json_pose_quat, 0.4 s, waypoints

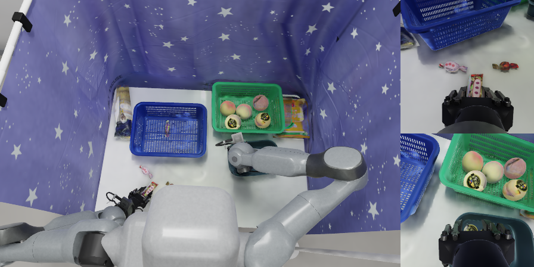R 445 -210 117, 40 -4 -91, 28 -94 17, 49. L 237 199 11, 57 -31 -76, -47 -88 0, 38. Camera 29 -48 1416, 34 1 -94, 5 -100 1
{"right": {"position": [0.445, -0.210, 0.117], "rotation": [0.055, 0.966, 0.157, 0.200], "gripper": 0.049}, "left": {"position": [0.237, 0.199, 0.011], "rotation": [0.085, 0.910, -0.226, 0.336], "gripper": 0.038}}

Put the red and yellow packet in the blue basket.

{"right": {"position": [0.445, -0.209, 0.116], "gripper": 0.048}, "left": {"position": [0.237, 0.203, 0.055], "rotation": [0.081, 0.912, -0.224, 0.333], "gripper": 0.031}}
